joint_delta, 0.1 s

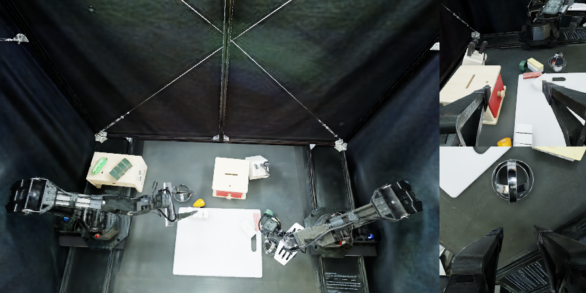R joints 20 -20 44 0 66 58, -83 -259 125, 0 -1 -100, 80 -60 0, 35. L joints 5 -26 61 -11 -27 16, 55 93 231, 16 -97 -18, -98 -14 -10, 60. Camera -218 12 1255, 44 -1 -90, 3 -100 2

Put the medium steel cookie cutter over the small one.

R508493487500514507501
